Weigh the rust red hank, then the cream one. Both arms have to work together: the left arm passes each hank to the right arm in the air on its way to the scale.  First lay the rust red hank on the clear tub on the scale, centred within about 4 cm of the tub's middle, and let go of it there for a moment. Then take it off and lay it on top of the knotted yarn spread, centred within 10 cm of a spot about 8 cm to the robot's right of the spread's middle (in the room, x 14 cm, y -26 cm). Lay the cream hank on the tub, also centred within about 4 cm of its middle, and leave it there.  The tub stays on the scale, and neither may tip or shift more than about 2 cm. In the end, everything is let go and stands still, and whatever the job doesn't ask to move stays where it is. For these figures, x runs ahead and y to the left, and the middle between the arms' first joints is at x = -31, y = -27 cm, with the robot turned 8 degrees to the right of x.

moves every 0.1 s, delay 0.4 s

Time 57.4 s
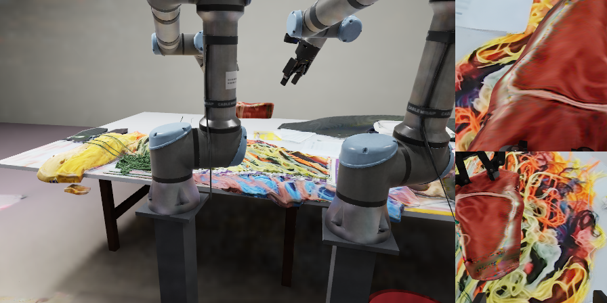C519 R548536551456586525554503584088 L508559559551586491482500402032

R479509503502491502500
R489505501501495501500
R494502501
R497501501
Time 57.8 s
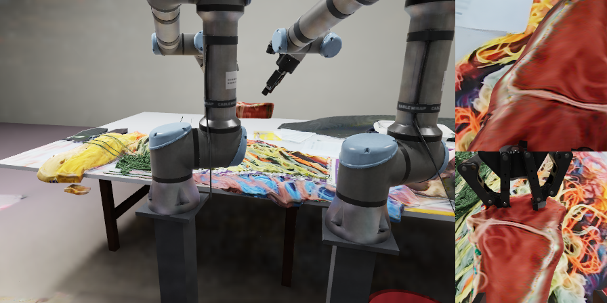C519 R531544554446583516530501596088 L508559559551586490482499402032

R498500501
hold
hold
hold
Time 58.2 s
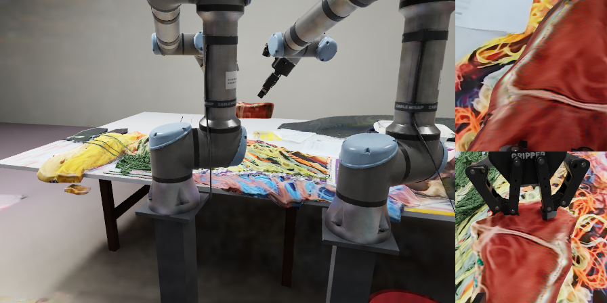C519 R529545554445582515526500597088 L508559559551586490482499402032

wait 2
R500500499500500500486 L504495499
R500500499500500500486 L507491497499500500490
R500500499500500500486 L511487496
L512486496499499500490
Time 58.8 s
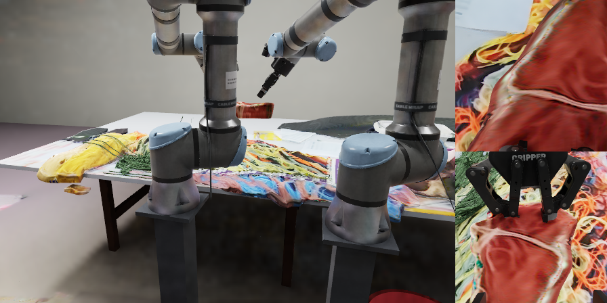C519 R528545554445582514525500597088 L508559559551586491482500402032

R501500499500500500495 L512485497
L511485497
L511485498
L510485498
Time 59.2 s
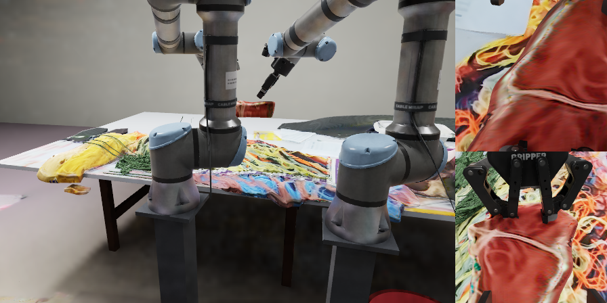C519 R528545554445582514525500597074 L510557558551586490483499402032

L510486498
L509487498
L508488498
L507489498
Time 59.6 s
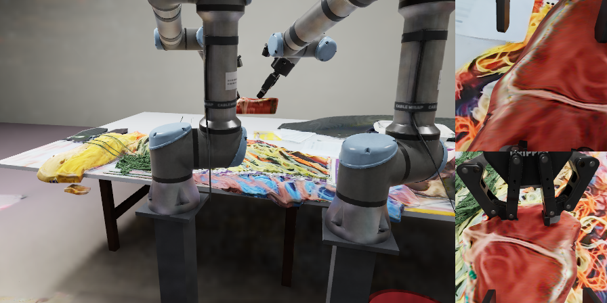C519 R528545554445582514525500597075 L512554557551586490483498401032

L506490499
L506491499
L505492499
L505493499
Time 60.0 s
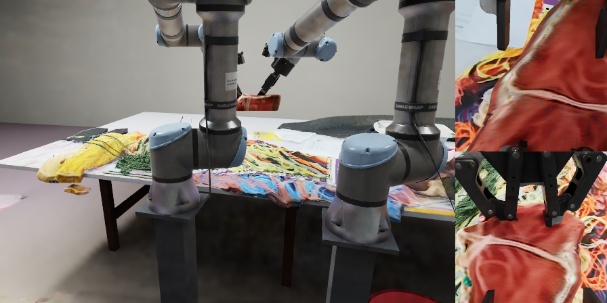C519 R528545554445582514525500597075 L514551557551586490484498401032

L505494499
L504494499
L504495500
L504495500
